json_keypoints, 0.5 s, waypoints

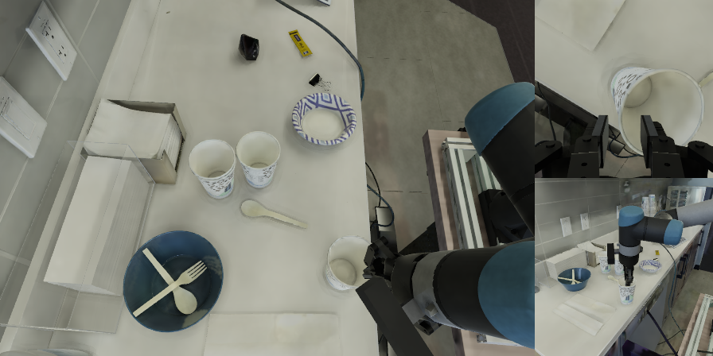R 429 225 156, 14 -20 -97, 58 -78 25, 25. Camera 591 331 685, 3 -46 -89, -100 -7 0
{"arm": {"points": [411.8, 248.4, 271.9, 416.1, 242.1, 150.0, 442.3, 207.2, 161.1]}}

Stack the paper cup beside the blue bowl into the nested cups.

{"arm": {"points": [414.1, 238.7, 228.6, 418.1, 232.3, 106.7, 444.4, 197.3, 117.8]}}
